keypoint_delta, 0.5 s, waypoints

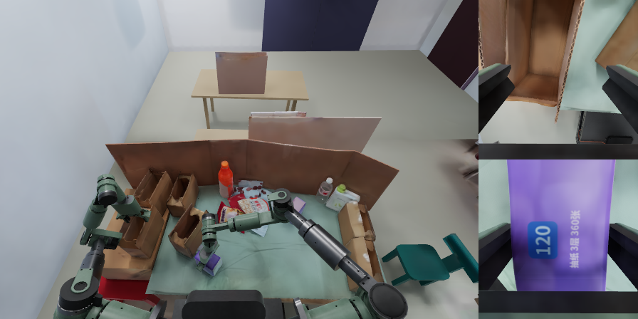R -167 1175 371, -14 99 8, 54 1 84, 74. L -491 984 486, 0 100 1, 100 -1 4, 75. Camera 1254, 0 75 67, 100 1 0

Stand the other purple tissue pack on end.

R499502499531500548471499454 L502500499
